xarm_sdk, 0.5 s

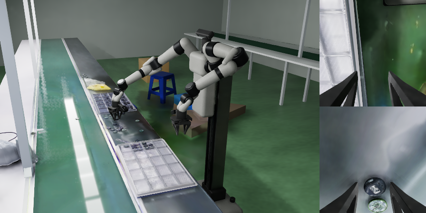R 518 -287 12, 0 0 -100, 89 46 0, 42. L 301 332 131, 0 0 -100, -100 5 0, 41. Camera 939 1685 828, -33 -88 -34, -93 36 0
right.set_servo_cartesian([517.9, -287.3, 11.9, -180.0, -0.2, 117.2])
right.set_gripper_position(393)
left.set_servo_cartesian([300.8, 332.1, 131.1, 179.9, 0.0, -92.7])
left.set_gripper_position(384)

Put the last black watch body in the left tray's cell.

right.set_servo_cartesian([516.8, -285.6, 12.5, -180.2, -0.4, 117.5])
right.set_gripper_position(188)
left.set_servo_cartesian([300.9, 332.4, 131.1, 179.9, 0.0, -92.6])
left.set_gripper_position(398)
